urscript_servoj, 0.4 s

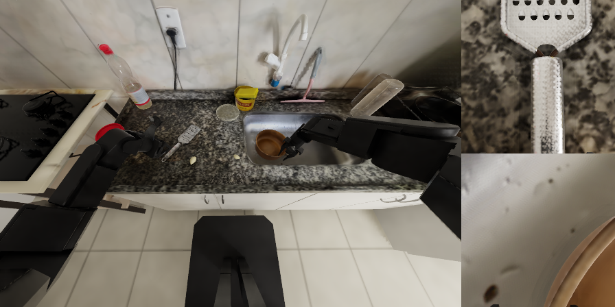R joints -55 31 92 -49 43 44 -56, 543 -251 -77, -27 42 -87, 71 70 11, 32. L joints 6 -40 -10 99 41 -18 -66, 520 301 63, 45 -25 -86, -52 -86 -2, 43. Torso joints 20. Base. Camera 219 24 520, 50 0 -87, -1 -100 0
servoj([-0.9629, 0.5405, 1.6066, -0.8469, 0.7532, 0.7602, -0.9752]) # right
rq_move(175) # right
servoj([0.1130, -0.6936, -0.1672, 1.7261, 0.7234, -0.3142, -1.1494]) # left
rq_move(146) # left
set_torso([0.020])
set_base([0.000, 0.000, 0.0000])

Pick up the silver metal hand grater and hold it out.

servoj([-1.0540, 0.6351, 1.6066, -1.0066, 0.7382, 0.8801, -0.9841]) # right
rq_move(173) # right
servoj([0.1130, -0.6736, -0.2093, 1.6547, 0.6794, -0.3266, -1.0730]) # left
rq_move(139) # left
